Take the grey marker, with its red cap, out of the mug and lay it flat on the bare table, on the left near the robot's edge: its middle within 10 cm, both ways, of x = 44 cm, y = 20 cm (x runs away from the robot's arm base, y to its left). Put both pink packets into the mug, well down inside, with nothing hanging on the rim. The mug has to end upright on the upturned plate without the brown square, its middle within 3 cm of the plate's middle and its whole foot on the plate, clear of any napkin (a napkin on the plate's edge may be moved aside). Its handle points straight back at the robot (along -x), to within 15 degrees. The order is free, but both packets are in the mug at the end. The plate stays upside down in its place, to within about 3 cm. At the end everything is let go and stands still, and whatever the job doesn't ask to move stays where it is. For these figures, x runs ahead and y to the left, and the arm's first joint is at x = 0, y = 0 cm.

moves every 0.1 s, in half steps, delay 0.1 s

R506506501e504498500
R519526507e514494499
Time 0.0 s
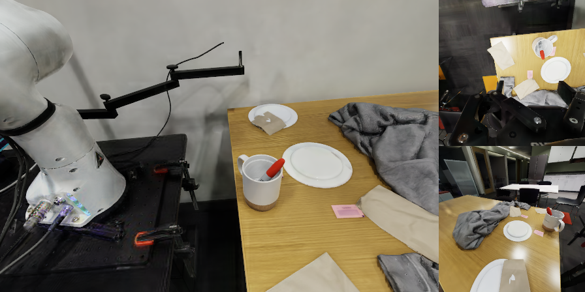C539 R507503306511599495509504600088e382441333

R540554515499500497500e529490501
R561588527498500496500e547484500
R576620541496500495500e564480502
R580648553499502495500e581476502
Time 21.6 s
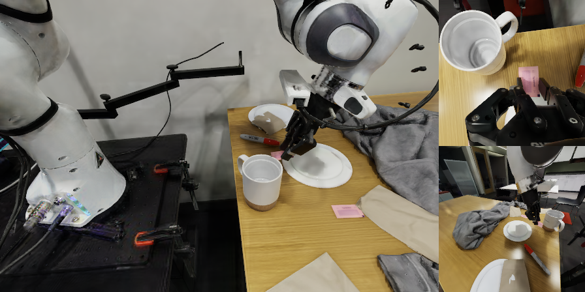C539 R530591354461592502512503599034e463455337

R443382463496522460500
R434400444496522460500
R428422433497520463500
R437446446498516473500
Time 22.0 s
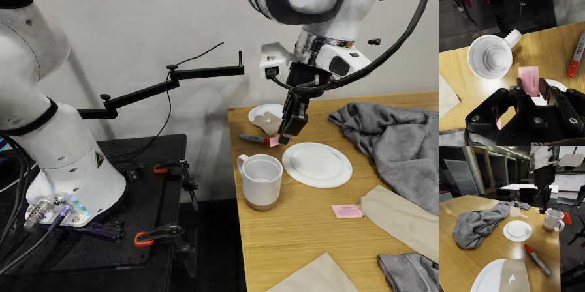C539 R526578348480598501521503598034e445443336

R442472453499514478500
R451490461498512480500
R459502464499510483500
R464504467498510485500
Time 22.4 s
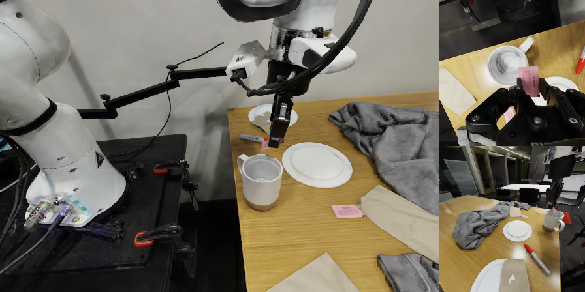C539 R520576341490599501526502597034e433438335

R470502468498508487500
R475496471497506489500
R479494473497506489500
R481492477499506490500
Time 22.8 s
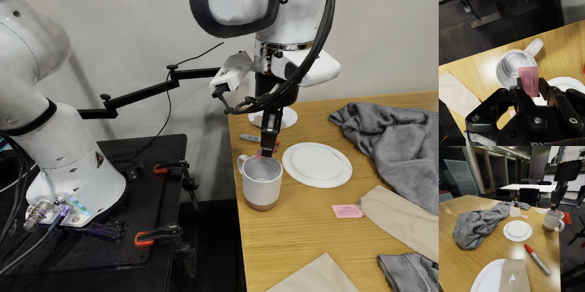C539 R517578338494600501528501596034e429437335

R481492477499506490500
R483492478498506492500
R485492482498504492500
R488488486499504495500
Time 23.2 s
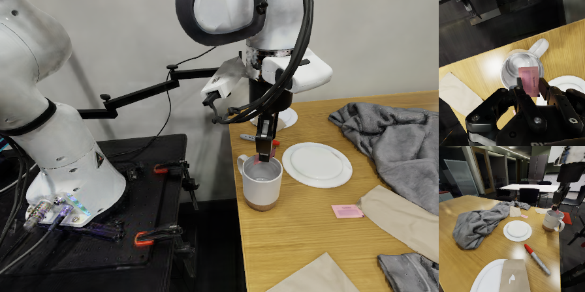C539 R515579336498600501529500596034e428437335

R490488489
R492486490
R494486491
R494486491
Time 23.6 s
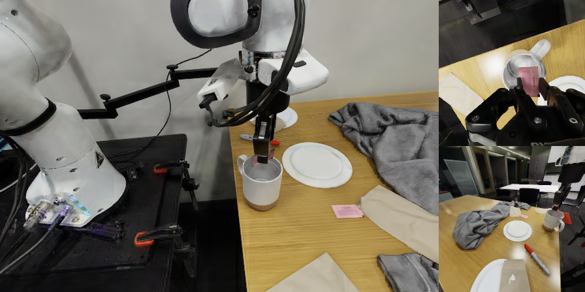C539 R515579335498600501530500595034e427437335

R495488492
R496490495
R497496498
hold
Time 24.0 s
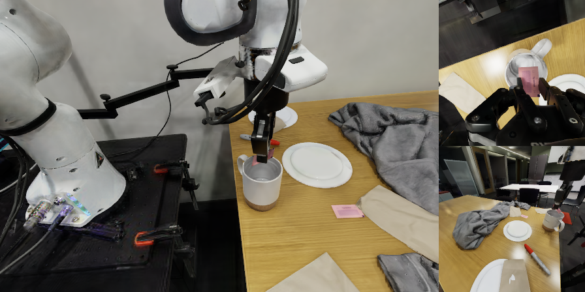C539 R514578334500600500531500595034e425436334

hold
hold
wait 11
R504500500
R504498500
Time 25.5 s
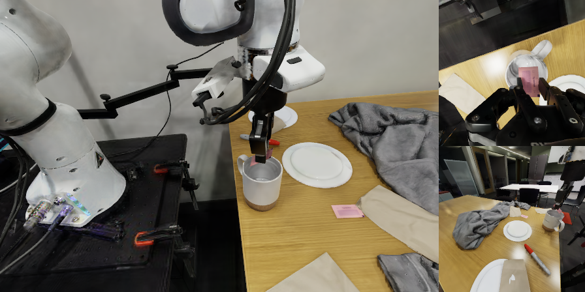C539 R514578334499600500531500595034e424436334

R504498500
R504498500
hold
hold
hold
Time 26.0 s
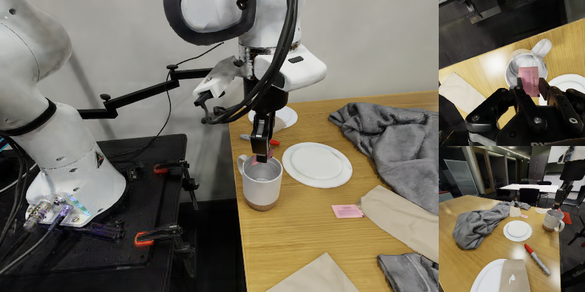C539 R514578334500600500531500595034e425436334

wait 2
R499526502
R499546502
R502562501
R500552500
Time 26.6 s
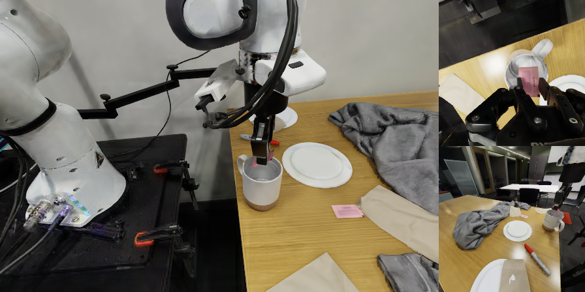C539 R514582334499600500531500595034e428437334

R500548500
R501540498
R503534499
R503530499
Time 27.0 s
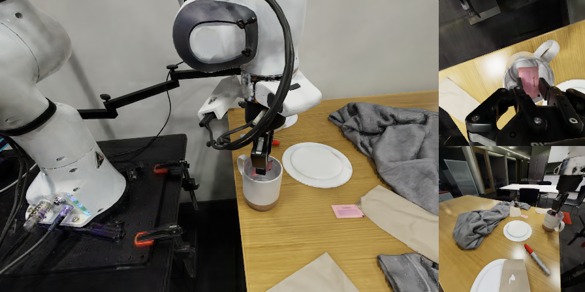C539 R514588334498600500531500595034e435439334

R503526499
R503522499
R504520498
R504514498
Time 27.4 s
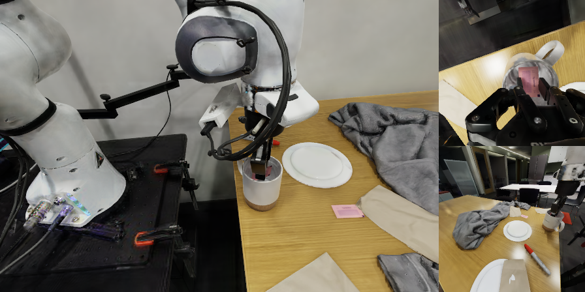C539 R514592335498600500531500595034e438440334

R504512498
R504510498
R504508498
R503506499
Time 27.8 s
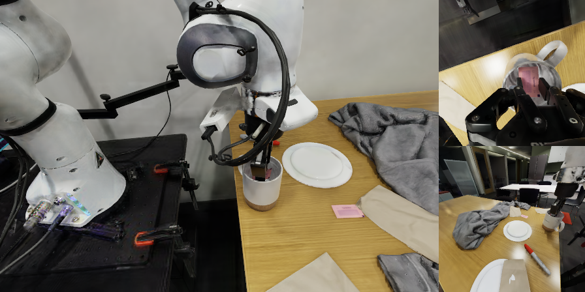C539 R514594334498600500531500595034e440440334

R503504499499500497507
R503502499499500497507
R503502499499500497506
hold
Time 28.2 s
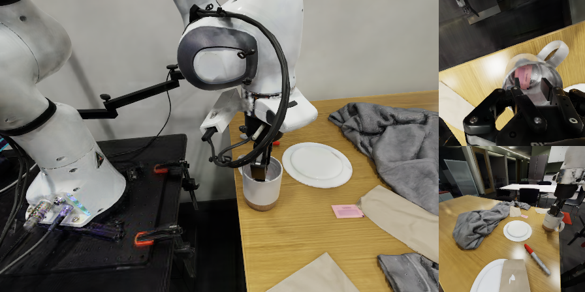C539 R514594334499600500531500595041e441441334

hold
hold
hold
hold
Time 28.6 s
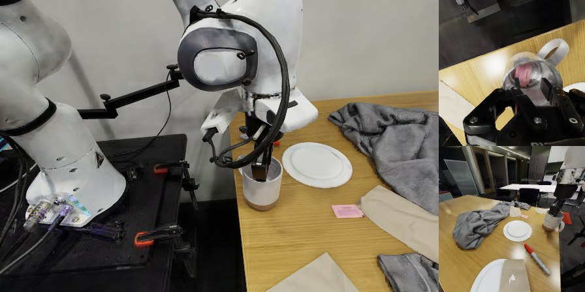C539 R515594334499600500531500595041e440440334

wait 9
R500472500
R500446500
R500422500
R496406500
R482420480501508503500
